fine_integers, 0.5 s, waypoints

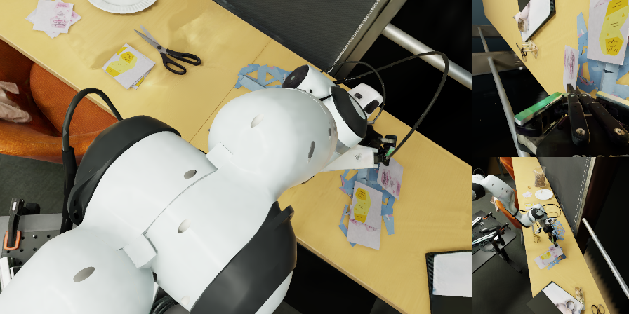R 424 -674 109, -26 -79 -56, 18 53 -83, 2. Camera 156 -197 852, 34 -16 -93, -5 -99 15
42371,-67364,10856,-4275,-26196,13962,203

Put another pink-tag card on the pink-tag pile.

41632,-66396,11343,-4455,-26168,13648,22
